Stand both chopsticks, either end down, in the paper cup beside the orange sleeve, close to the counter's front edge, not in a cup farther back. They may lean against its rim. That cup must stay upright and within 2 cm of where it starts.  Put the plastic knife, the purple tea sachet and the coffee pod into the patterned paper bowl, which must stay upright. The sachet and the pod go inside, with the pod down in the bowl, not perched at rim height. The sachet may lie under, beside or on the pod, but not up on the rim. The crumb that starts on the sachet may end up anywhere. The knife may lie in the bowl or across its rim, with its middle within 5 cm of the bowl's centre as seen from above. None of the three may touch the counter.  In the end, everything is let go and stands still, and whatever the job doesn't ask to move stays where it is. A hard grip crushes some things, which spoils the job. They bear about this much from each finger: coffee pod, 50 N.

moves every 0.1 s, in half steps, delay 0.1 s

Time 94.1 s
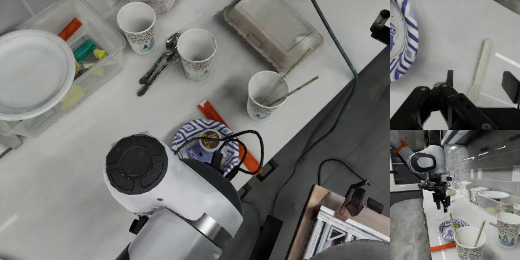C571 R479679270496600500460498408065e564549215

R487504494501516492500
R489504495501516492500
R488504493501516492500
R489504491501516492500
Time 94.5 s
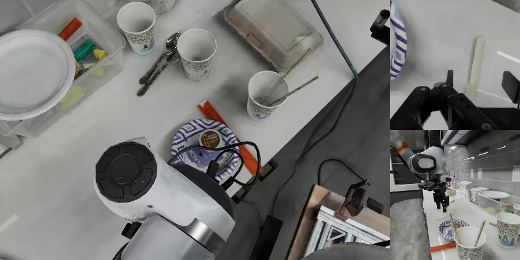C571 R477680268496600499454498411065e563550215

R492502494501512492500
R494500498501508492500
R498498504501506492500
R500498504501506492500
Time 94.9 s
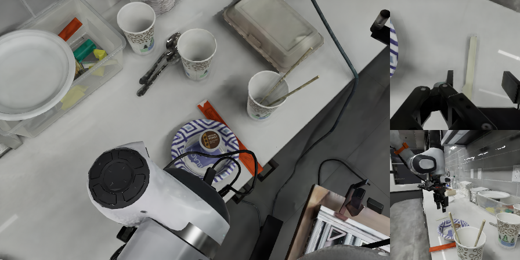C571 R476681267497600499452498412065e562550215

R500498504501506492500
R503498503501504492500
R503498503501504492500
R503498503
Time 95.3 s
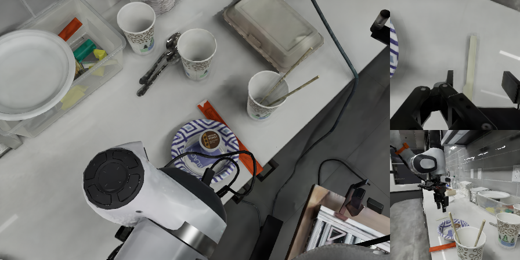C571 R475680267499600500450499413065e561550216

R503498503
R503500503
R503500503
hold
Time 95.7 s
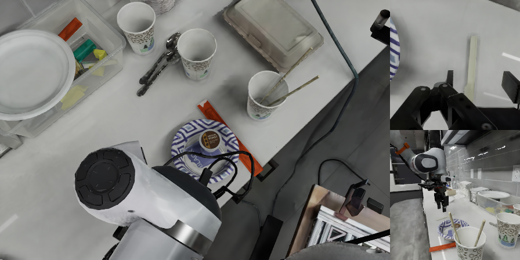C571 R476680268501600500449500414065e560550216

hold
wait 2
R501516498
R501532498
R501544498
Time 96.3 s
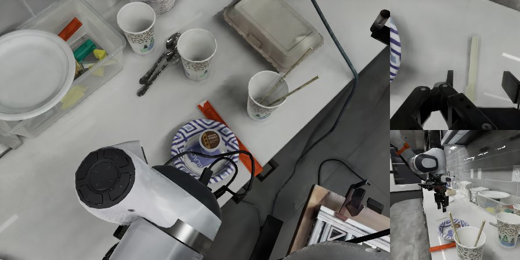C571 R476681268501600499449500414065e559550217

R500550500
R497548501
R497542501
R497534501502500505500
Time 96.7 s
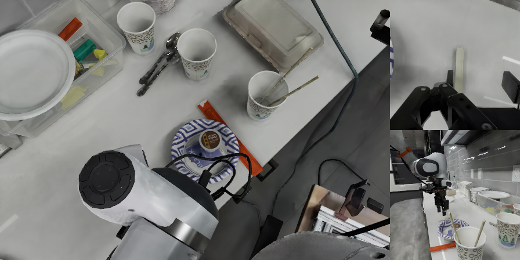C571 R476687267503600499450500413065e556551219

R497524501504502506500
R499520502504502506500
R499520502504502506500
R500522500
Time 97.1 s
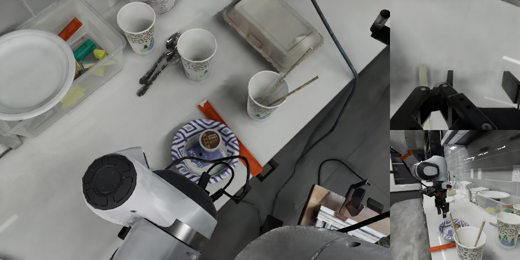C571 R476690267502600499450500414065e554551221

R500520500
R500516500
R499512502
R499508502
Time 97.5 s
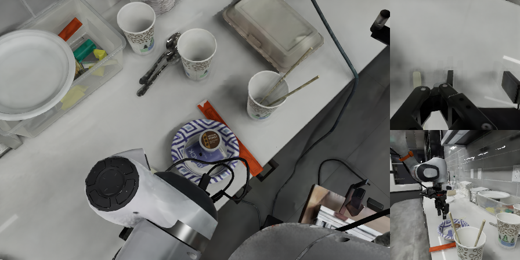C571 R476692267502600499449500414065e553552221

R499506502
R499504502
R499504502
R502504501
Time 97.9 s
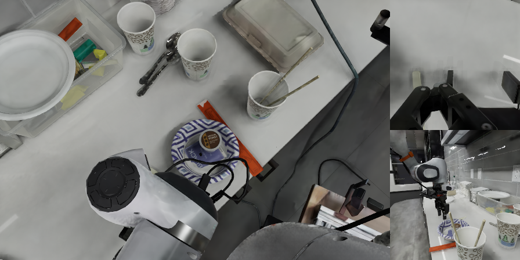C571 R475692267501600500449500414065e553552221

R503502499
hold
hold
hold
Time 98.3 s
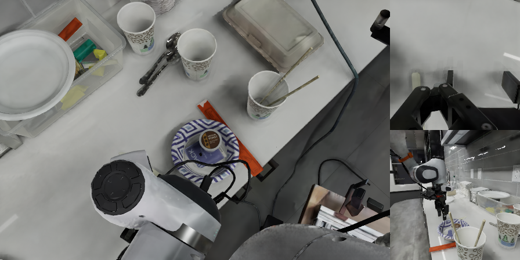C571 R476693267500600500449500414065e553552221

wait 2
R501484503
R501472503
R501454518500500500471
R504442530499500497471
R506448553497500497474
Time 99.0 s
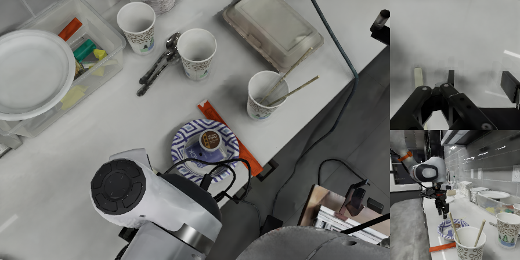C571 R475689269499600501448500414053e555551220

R504460571497500497484
R504476582497498497493
R504488587495498496500
R502500562493496495500
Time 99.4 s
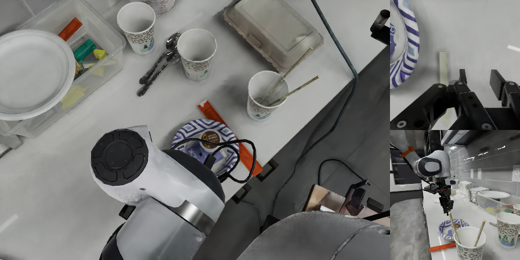C571 R476683280498600503446501416036e556551221

R498512556494496493500
R495520548494494493500
R493522547493494495500
R493530536493494495500
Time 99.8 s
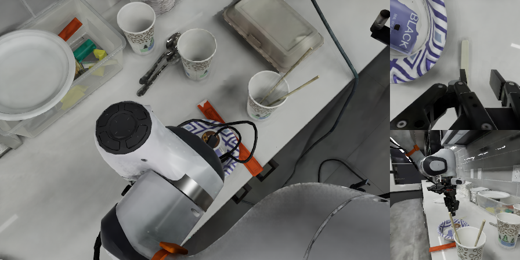C571 R476684287498600502445501416036e554552224

R494532524495494496500
R493534512495494496500
R492530509496494498500
R490526509496494498500
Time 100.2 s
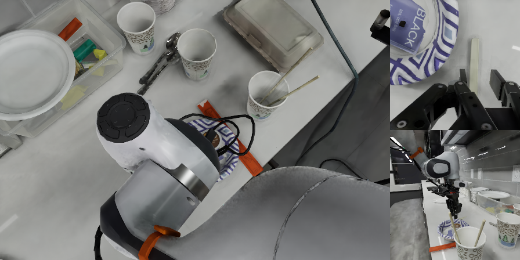C571 R477688289500600501445501417036e551553227

R490526509498494499500
R490526509498494499500
R490524509498494499500
R490520509498494499500
